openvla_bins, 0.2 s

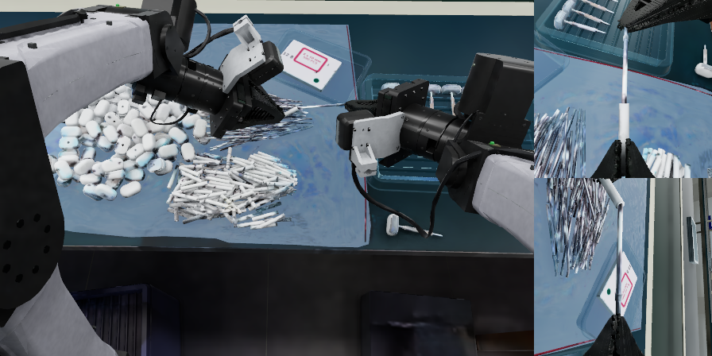R 124 -103 534, -61 -41 68, -5 -83 -55, 1. L 12 -91 540, 84 22 49, 13 80 -58, 5. Camera 557, -1 -42 -91

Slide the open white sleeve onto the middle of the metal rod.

128 128 128 128 128 128 0 129 128 128 129 123 131 0
